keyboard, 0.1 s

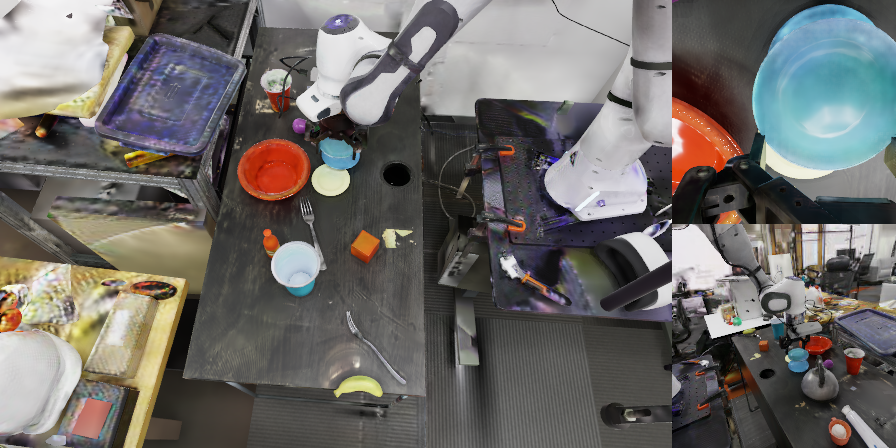R -9 877 627, -3 99 -11, 98 1 -19, 85. Camera 943, -1 90 45, 100 1 0

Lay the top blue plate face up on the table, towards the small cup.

> x14
